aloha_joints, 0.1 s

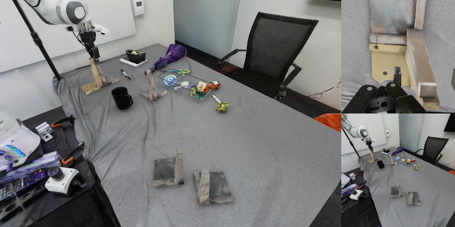R joints 4 19 33 -123 -13 139 -141, 449 339 176, -3 2 -100, 7 -100 -2, 62. Camera 263 -713 611, 40 62 -68, 81 -59 -6
[0.069, 0.340, 0.571, -2.154, -0.223, 2.417, -2.456, 0.70]

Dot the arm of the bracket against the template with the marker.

[0.085, 0.332, 0.546, -2.084, -0.209, 2.340, -2.286, 0.70]
